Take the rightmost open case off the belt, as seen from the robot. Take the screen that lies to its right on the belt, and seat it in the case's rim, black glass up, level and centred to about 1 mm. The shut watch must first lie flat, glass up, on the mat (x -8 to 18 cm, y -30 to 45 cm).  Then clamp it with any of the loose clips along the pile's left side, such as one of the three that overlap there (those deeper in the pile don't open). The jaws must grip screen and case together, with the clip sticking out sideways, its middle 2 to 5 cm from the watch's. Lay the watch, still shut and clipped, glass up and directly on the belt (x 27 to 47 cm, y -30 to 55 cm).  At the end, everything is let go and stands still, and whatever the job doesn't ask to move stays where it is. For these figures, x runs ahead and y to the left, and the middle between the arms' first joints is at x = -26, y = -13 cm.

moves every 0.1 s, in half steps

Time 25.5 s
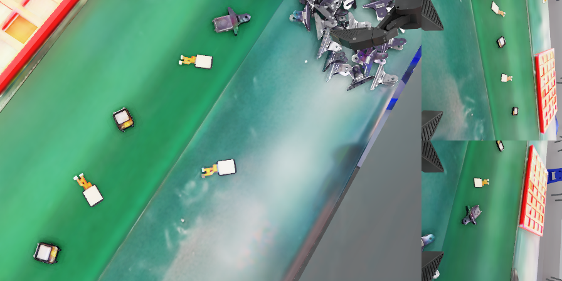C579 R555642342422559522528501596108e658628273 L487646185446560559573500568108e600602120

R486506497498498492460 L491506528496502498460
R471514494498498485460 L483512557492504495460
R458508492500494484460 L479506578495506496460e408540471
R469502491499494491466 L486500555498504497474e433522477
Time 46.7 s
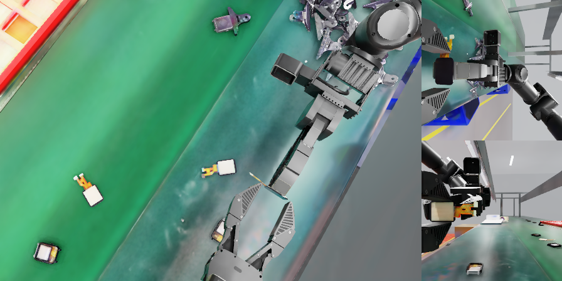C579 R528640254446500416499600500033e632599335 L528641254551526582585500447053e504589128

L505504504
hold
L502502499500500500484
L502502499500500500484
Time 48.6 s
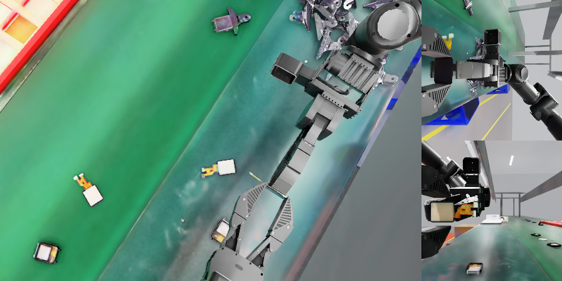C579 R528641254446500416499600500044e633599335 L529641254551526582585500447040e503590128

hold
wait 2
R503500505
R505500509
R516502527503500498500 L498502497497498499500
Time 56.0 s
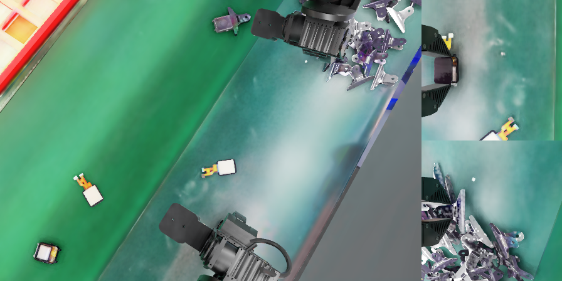C579 R571668337546583530527454585021e589553338 L508673233500600500553500585040e490583149

L506502494
L503502493
L501502495
hold
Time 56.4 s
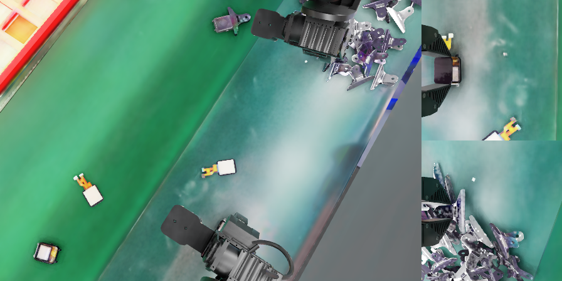C579 R571668337546583530527454585021e589553338 L509673232500600500553500585040e490583149

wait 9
L497496502
L493492504
L488492507
L486492511
L488494512
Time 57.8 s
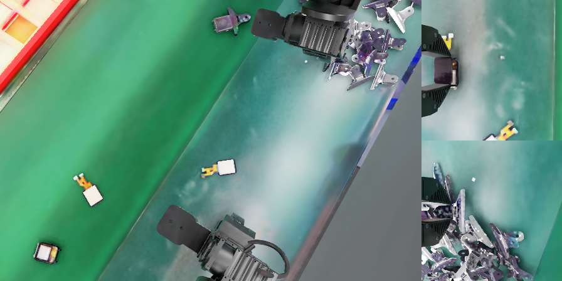C579 R571668337546583530527454585021e589553338 L507673232500600499553501585040e490582149

L493496511
L496500509
L500502507e493488509
L501502506e493488509
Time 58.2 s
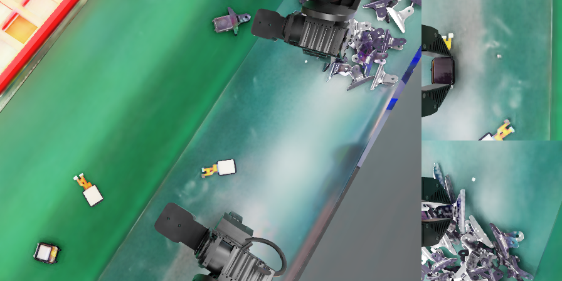C579 R571668337546583530527454585021e589553338 L506673233500600500553500585040e489582150

L501502502
L504502502
L505502501
L506502499
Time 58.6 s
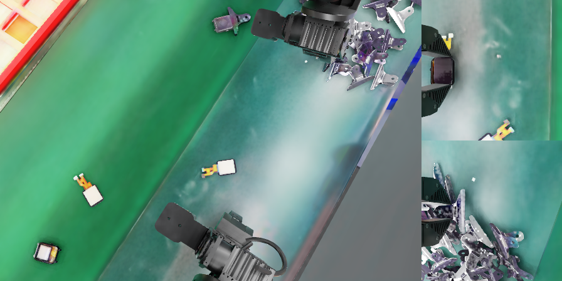C579 R571668337546583530527454585021e589553338 L506674233500600500553500585041e489581150

L510502497
L511502496
L511502496
L511500496
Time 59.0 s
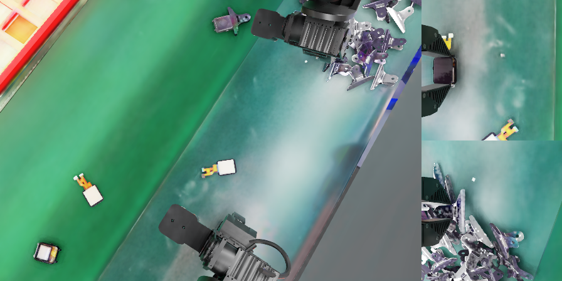C579 R571668337546583530527454585021e589553338 L508674232500600500553500585040e489581150

L510500497e497490502
L506500499e498490504
L503500498
L504500500
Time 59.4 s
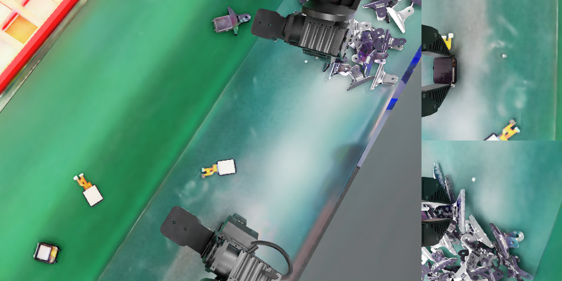C579 R571668337546583530527454585021e589553338 L508674232500600500553500585040e489580150

L504500500
L504500500
L504500500
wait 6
L500500500500500500510
L500500500500500500510
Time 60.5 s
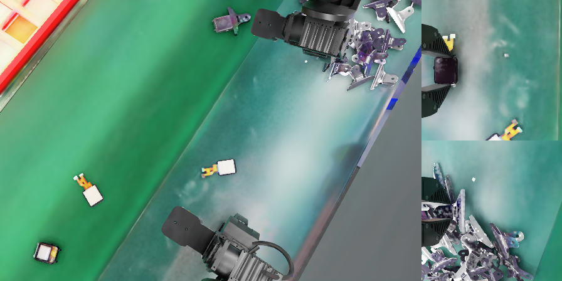C579 R571668337546583530527454585021e589553338 L509674232500600500553500585044e489580150

L498500501501500502507
hold
hold
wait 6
R486494499 L500480500500504500500
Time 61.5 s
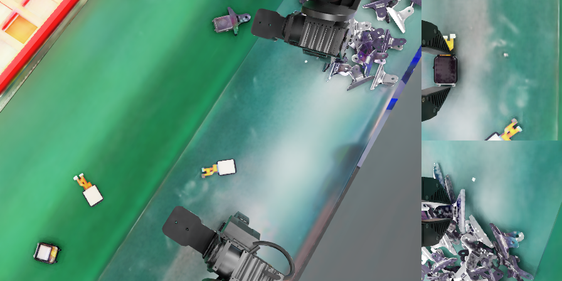C579 R571668337546583530527454585021e589553338 L509674232500600500554500584049e489580149

R471486499 L499462498503506501500
R459468490 L494464501511514503507
R454454478 L493476500514522503507
R454452467498492501500 L491488496516526504505
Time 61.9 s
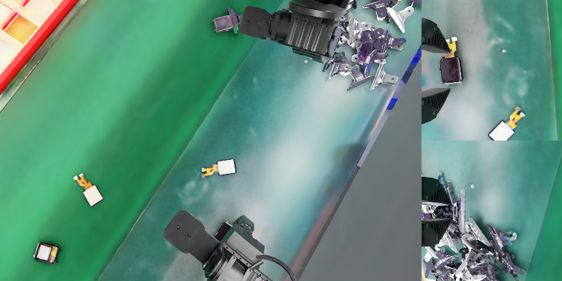C579 R564662334547583530527454585021e585550336 L509668231499600508564495577054e490577144

R457454458497488502500 L491492496519528505500
R463472454491478501500 L493496492516530504500
R468488454488468503500 L495496491516530504500
R474500453485466502500 L490496492518528503500
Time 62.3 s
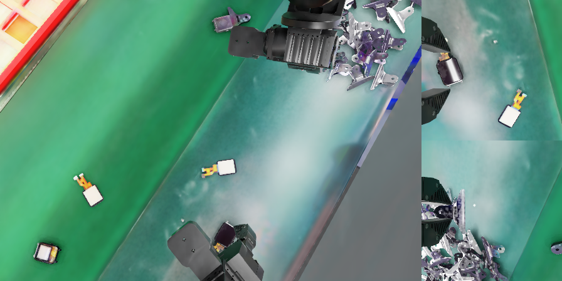C579 R557657326541586532512460591021e580547332 L508668230499598521580487559055e494575136

R478504451484464500500 L490496492518528503500
R476504452486464499500e475498482 L490496494517530506500
R476504449486464499500e475500482 L492494495517530506500
R476504452485464502500 L492494495519530505500
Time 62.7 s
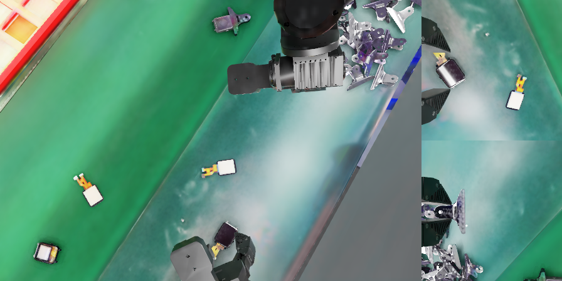C579 R553659316532589532488470595021e576548329 L507668229503594534591484537055e498574129

R478506451485464502500 L492494495518528503500
R478504448484464500500 L493494492516528504500
R477504446484464500500 L493494492517530506500
R476504449485464502500 L496496493518530503500
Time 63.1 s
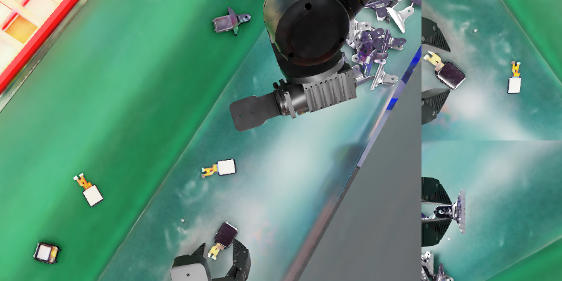C579 R548660307524593530464480591021e573551328 L505666228509588546598484513055e503573123

R478504448484464500500 L498498492518528503500
R478504448486464499500 L498502489516528504500
R476506449485466502500 L498502489515528502500
R476506449484466500500 L497502490517528501500
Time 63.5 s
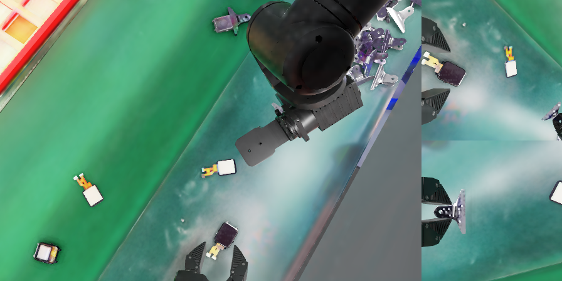C579 R544661297516595525442489581021e570555326 L504666227518582555598487488055e507573119

R478504448484464500500 L494502490518528503500
R477504446485464502500 L495502487515528502500
R479504445484464500500e487510487 L493502488515528502500
R480508447484468500500e486504485 L492502491518528503500
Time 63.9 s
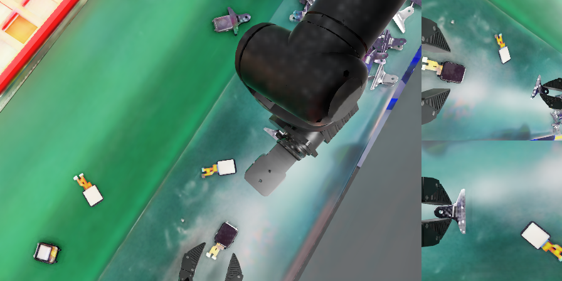C579 R539663287511598517423497564021e568560324 L504665225528575560593492465055e508574118

R479504457489470502500 L494504490516528504500
R489504474494482501500 L495506491508516502500
R494514478496492500500 L494506494507512500500
R493520484497496499500e486482485 L498502497508514502500
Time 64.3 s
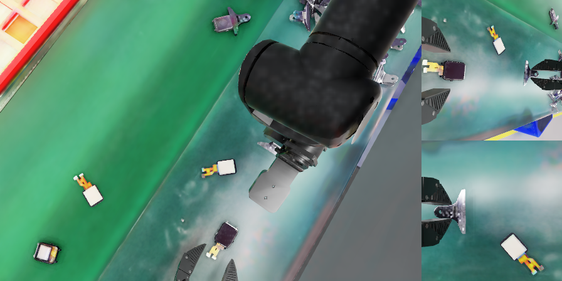C579 R537665281509599513417500555021e567562322 L503665224536570562588498452055e507575119

R495520484497496499500e484470481 L495504496507512503500
R492512498 L496504498504508500500
R495512499 L496506498
R494510494 L499506498500502500500e502510499
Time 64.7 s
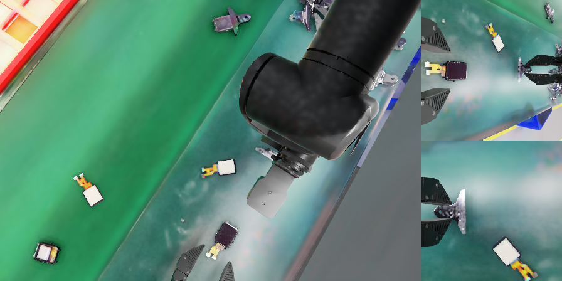C579 R536668280508599513416500554021e564559320 L503666224538569562585499448055e505576120

R497510495e490486487 Le503510498
R497510495e489482486
R494506501 L497502499501500502500
R495508499 L497502499
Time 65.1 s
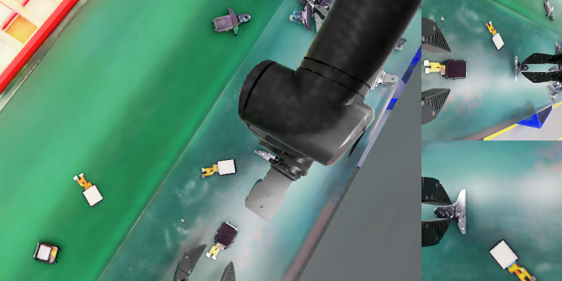C579 R535671279508599513416500554021e563558318 L503666224539568562585500447055e506577120

R496506498 L497500499502502499500
R501502497
hold
hold
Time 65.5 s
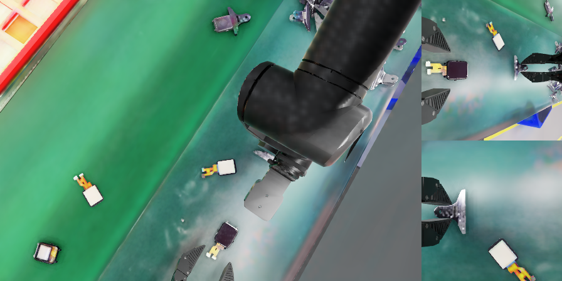C579 R535671279509599513416500554021e563558318 L502667223539568562585500447055e506577121

hold
hold
hold
hold
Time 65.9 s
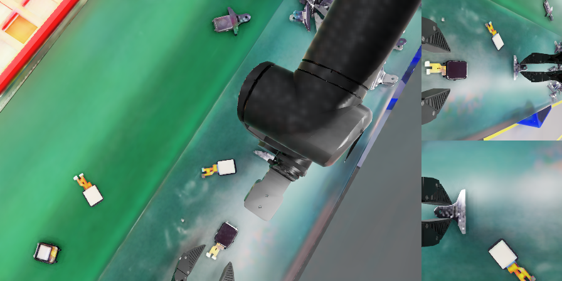C579 R535671279509599513416500554021e563559318 L503666223539568562584500446055e505577121

hold
R497502499 L506510510
R497504499 L512520521
L511514514
L510516508
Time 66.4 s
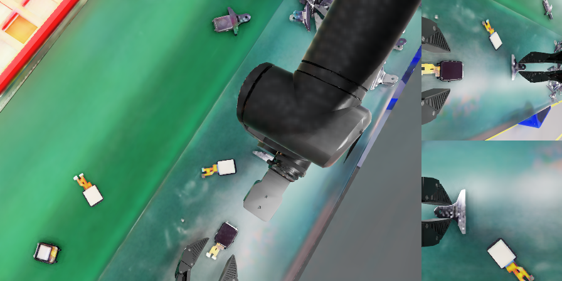C579 R535672279508599513416500554021e563559318 L504668227540568562584500446055e504578123

R502504499 L509516511
R502504499 L512518512
L508512505
Re497492495 L505510501
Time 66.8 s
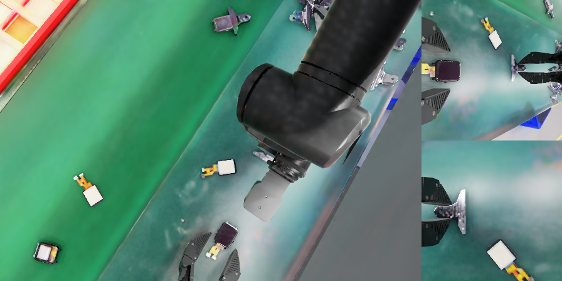C579 R535672279508599513416500554021e563559318 L506671229540567562584500446055e503580125

R500502500e497492495 L505510504
R499502503 L506512506
L505512504
L505512501
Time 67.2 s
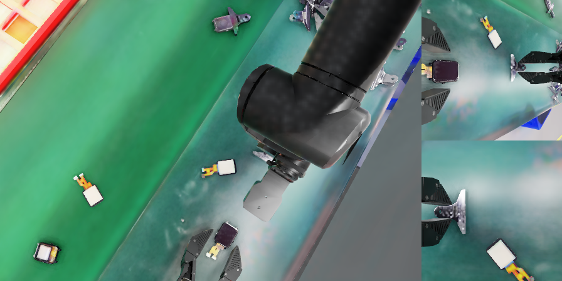C579 R535672279508599513416500554021e562558317 L506672230540567562584500446055e502581126

L507510503
L504508502
L502506499
L501504497
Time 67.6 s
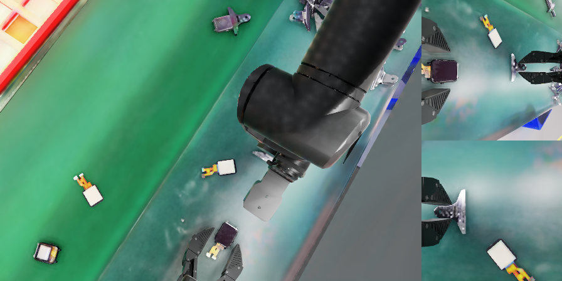C579 R535672279508599513416500554021e562558317 L507673231540568562584500446055e502581126

L501504497
L501504497
hold
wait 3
R500500500500500500514 L500500500498498501473
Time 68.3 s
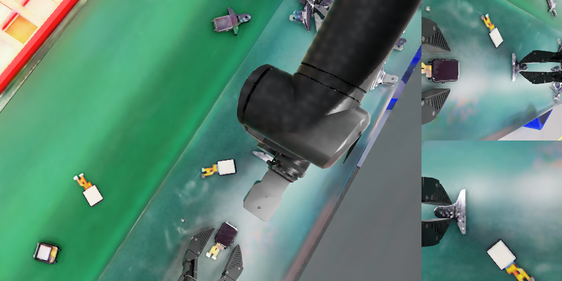C579 R535672279508599513416500554021e562558317 L507673231540568562584500446055e502581126

R500500500500500500514 L500500500498498501473
R498500501500500500510 L501498502500500500479
L498498501501500502492
L498498501500500500492
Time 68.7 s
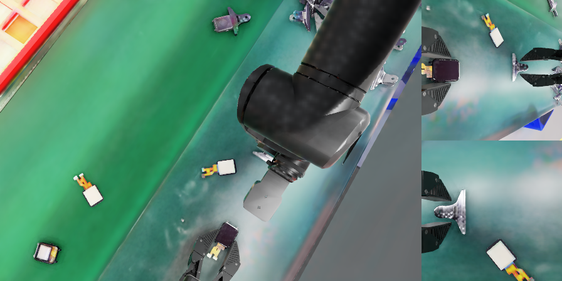C579 R535673279508599513416500554033e562558317 L507674231539568562584500446037e502581126

L500498500500500500492
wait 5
R502486499 L500490504
R502474499498500501500 L502480508
R496474500489498509500 L513478525497500502490
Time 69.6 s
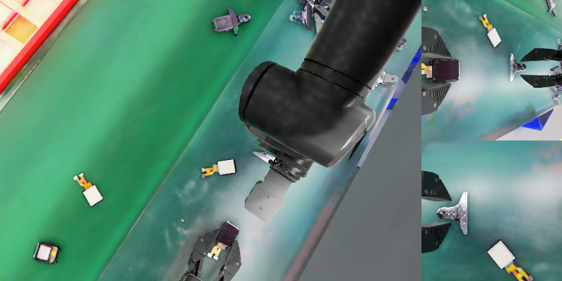C579 R535670278507599511416500554033e564557319 L508672232538569561585500447037e501580126

R497482502482500513500 L521484539493500504490
R501490502473502516500 L530486554492502507490
R499494498467500519500 L532490562492502507490
R504496500466500520500 L536488565491502505490
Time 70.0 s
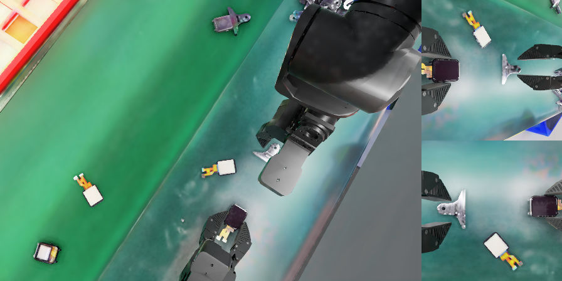C579 R533668278494599492415499553033e580557333 L513671242535575556585500447037e498581132

R508496498466502520500 L535490563490502506490
R509498499467502519500 L535490563491502508490
R509500499467502519500 L534492561492502507490e476524561
R509500499466502518500e617540533 L528494551493502504490e485526553
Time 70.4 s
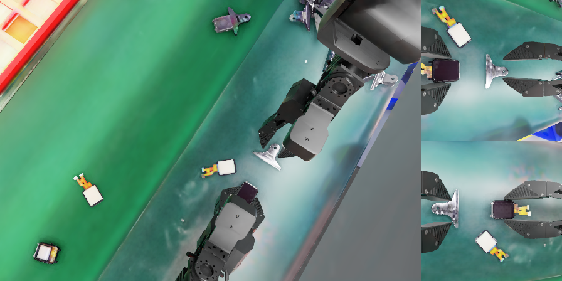C579 R533667278479592468415499553033e602562344 L519670253531581550585500447037e492584143

R509500499466502518500e613542521 L527496542497502502490
R506502499471502515467 L520500530
R509504499478502511467 L517504520
R505506501488502507477 L514506515
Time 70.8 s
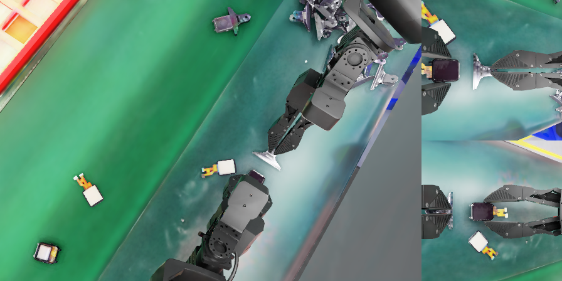C579 R533666277469583453415499553003e618568346 L522670259530582549584501446037e491586150

R505510501496502500495 L512506516
R503510501 L512506516
R500512500 L512506516
R503516501 L508504509
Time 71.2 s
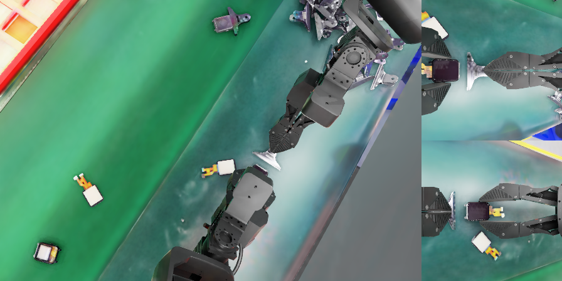C579 R534669278469582452416500554000e618569346 L524671262530582549584501446037e490588153

R505520501 L505500504
R508520502
R510522506
R512520504
